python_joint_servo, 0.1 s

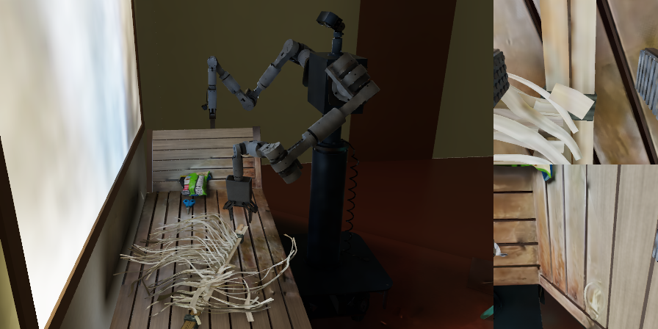R joints -61 79 119 -106 18 139 -2, 461 -422 323, 2 -2 -100, -2 -100 2, 81. L joints 37 78 -18 -84 -63 66 35, 368 178 83, -6 -16 -98, -94 35 0, 71. Camera 509 1777 909, -10 -93 -34, -99 10 0
right.servo_j([-1.061, 1.385, 2.083, -1.854, 0.311, 2.434, -0.032])
right.gripper.move(0.081)
left.servo_j([0.653, 1.359, -0.318, -1.464, -1.091, 1.160, 0.615])
left.gripper.move(0.071)

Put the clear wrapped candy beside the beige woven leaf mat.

right.servo_j([-1.056, 1.389, 2.080, -1.857, 0.308, 2.437, -0.027])
left.servo_j([0.655, 1.238, -0.367, -1.598, -1.128, 1.220, 0.610])
left.gripper.move(0.070)
